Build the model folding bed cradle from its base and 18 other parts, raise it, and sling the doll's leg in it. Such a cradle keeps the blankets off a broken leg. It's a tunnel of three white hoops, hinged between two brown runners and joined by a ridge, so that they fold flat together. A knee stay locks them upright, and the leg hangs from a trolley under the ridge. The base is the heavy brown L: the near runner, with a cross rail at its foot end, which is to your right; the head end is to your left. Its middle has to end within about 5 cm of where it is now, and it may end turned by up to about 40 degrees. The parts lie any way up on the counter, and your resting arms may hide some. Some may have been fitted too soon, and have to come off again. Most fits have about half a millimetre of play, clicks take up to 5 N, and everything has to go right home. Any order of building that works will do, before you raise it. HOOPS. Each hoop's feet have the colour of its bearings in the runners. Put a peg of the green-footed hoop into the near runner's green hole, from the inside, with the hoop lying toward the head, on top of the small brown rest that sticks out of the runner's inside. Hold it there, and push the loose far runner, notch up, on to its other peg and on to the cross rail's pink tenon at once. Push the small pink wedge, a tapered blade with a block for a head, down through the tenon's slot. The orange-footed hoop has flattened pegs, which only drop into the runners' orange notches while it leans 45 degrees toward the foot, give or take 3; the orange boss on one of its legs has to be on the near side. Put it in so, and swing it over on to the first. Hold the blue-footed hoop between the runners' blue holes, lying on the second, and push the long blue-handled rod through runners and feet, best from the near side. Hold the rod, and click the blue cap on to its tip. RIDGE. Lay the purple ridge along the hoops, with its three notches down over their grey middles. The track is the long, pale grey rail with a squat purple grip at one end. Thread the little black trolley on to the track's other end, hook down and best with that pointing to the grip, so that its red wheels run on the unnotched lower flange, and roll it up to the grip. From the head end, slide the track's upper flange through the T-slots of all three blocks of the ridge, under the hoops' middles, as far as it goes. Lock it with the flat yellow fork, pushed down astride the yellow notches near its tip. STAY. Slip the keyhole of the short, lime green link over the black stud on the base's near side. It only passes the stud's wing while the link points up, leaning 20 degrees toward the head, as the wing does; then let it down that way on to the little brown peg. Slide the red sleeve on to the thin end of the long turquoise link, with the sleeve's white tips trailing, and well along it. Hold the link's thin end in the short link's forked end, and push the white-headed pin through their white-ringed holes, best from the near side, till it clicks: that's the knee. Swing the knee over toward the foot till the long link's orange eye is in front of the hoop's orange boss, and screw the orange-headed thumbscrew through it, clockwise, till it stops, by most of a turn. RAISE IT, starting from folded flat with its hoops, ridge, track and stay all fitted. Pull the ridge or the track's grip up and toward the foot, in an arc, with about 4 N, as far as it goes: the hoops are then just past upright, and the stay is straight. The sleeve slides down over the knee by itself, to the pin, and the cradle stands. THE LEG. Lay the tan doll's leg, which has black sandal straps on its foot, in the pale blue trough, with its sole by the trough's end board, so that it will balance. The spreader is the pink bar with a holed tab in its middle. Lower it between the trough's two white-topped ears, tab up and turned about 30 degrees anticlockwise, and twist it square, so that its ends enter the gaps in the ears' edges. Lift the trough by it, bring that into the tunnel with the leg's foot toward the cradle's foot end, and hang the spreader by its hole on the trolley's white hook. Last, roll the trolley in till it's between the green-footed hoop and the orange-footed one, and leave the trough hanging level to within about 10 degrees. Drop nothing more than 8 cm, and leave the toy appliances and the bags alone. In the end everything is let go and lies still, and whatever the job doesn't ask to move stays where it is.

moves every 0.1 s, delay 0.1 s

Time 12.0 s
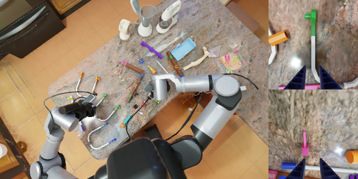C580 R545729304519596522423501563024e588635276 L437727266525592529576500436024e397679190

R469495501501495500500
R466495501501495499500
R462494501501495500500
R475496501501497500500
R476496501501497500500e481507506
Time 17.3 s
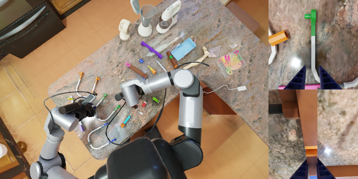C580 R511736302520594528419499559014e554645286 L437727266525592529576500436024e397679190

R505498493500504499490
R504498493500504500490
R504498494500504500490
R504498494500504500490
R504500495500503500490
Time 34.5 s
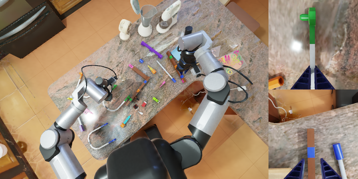C580 R584725316519591462410500456027e584640279 L456731284507599510576501435008e417659226

L500500500500500500493
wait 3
L499501498
L499501497499499500493
L498502496
L497502496499498500493
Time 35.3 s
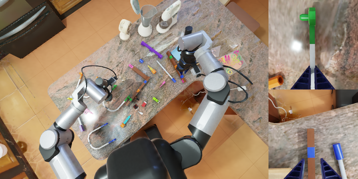C580 R584725316519591462410500456027e584640279 L456731283507599510576501435008e417659225

L497502497
L498501498
L499501498
L499501498
L498501499
hold
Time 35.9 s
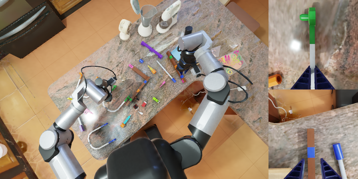C580 R584725316519591462410500456027e584640279 L456732282507599509577500436008e416659225

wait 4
L500500499
L501500498
L502500498
L503500498
L503500498
L502500498
L503500498
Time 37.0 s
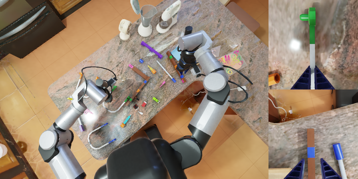C580 R584725316519591462410500456027e584640279 L456732282507599509577501437008e416660225

L503500497
L504500497
L504500497
L503500497
L503500497
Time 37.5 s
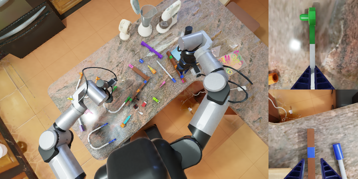C580 R584725316519591462410500456027e584640279 L457732281507599509577501437008e416660225

L502500498
L502500498
L502500499
hold
hold
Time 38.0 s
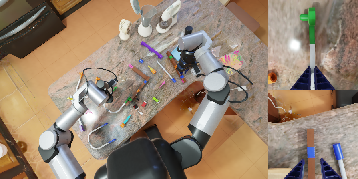C580 R584725316519591462410500456027e584640279 L458732280507599509577501437008e416660224

L502500499
L503500498
L503500498
L502500499
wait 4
R502509498
R504516496
